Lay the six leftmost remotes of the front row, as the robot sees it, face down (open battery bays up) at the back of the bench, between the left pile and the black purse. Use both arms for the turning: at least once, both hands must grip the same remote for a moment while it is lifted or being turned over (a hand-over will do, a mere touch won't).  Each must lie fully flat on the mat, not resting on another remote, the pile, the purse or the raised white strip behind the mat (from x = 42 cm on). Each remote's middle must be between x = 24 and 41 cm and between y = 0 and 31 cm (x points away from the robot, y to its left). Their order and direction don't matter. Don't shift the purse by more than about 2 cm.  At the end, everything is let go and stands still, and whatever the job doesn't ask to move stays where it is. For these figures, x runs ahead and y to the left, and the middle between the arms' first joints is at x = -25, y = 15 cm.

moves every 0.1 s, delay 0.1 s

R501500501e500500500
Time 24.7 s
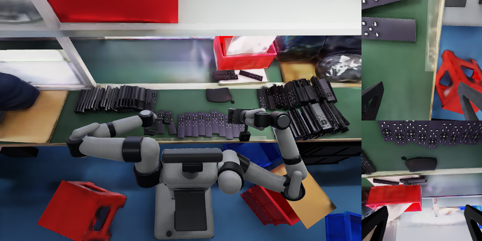C563 R570716370496582557400497498089e612713285 L460766375498600502504502400089e409678319

R502499502500501502500e500501501
R505498505500502503500e500502501
R508495508501503505500e500503503
R511493511502505506500e500505504
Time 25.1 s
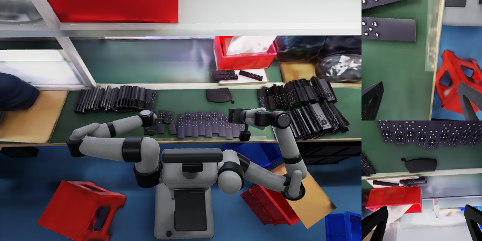C563 R572716372495583556400494499089e612713286 L460766375498600502504502400089e409678319

R513493513502506508500e500506504
R514493515502506509500e500506506
R516493517501506511500e500506508
R517493519501507512500e500507509
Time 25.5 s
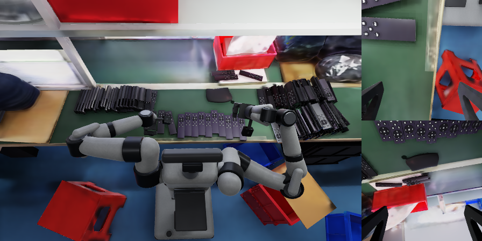C563 R576715376491582556401485506089e612715287 L460766375498600502504502400089e409678319

R519493521502508513500e500508511
R518495522502507513500e500509512
R518497524501507514500e500509514
R517498526500507515500e499508516
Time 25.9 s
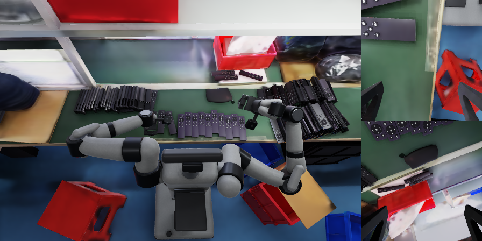C563 R584716386481580557408466517089e612719293 L460766375498600502504502400089e409678319

R515500527500507516500e499508518
R511502528500506516500e498509519
R507505530499505515500e497508522
R503508532498504515500e497507524
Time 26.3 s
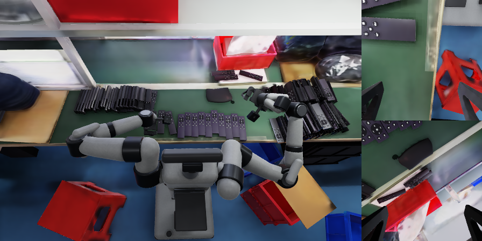C563 R588720397469577555418449526089e611722300 L460766375498600502504502400089e409678319

R497508533497503515500e496506526
R491510533496502515500e495505528
R484511534496500514500e494503529
R478513533496499512500e493501530
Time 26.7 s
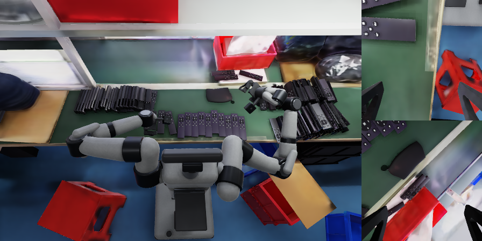C563 R584727410455574550430436533089e609724311 L460766375498600502504502400089e409678319

R470514532495498510500e491500531
R463514530494496509500e490497532
R457514528494495507500e489494533
R454514525493494505500e488492532
